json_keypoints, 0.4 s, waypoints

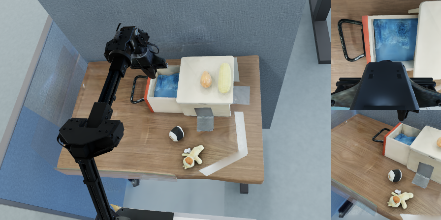R 415 -15 153, 3 -6 -100, -1 -100 6, 0. Camera 12 -251 767, 42 26 -87, 15 -97 -21
{"arm": {"points": [412.0, -7.8, 272.7, 415.3, -5.5, 152.4, 415.2, -25.4, 153.6]}}

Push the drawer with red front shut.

{"arm": {"points": [417.3, 101.7, 220.0, 418.5, 95.9, 99.7, 418.8, 76.1, 102.3]}}
